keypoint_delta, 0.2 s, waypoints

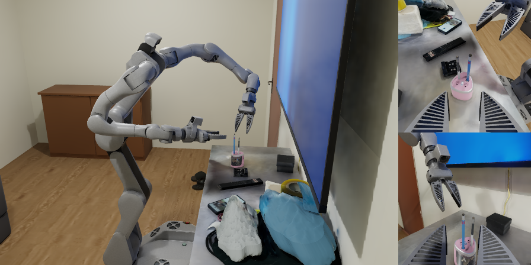R 117 679 1819, 83 22 52, 53 0 -85, 59. L 249 700 1956, -26 75 -61, -92 -1 38, 58. Base. Camera 887, 0 34 94, 100 0 0

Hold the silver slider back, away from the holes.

R500500500497500504502500496 L500500500496500502504500498 B500500500
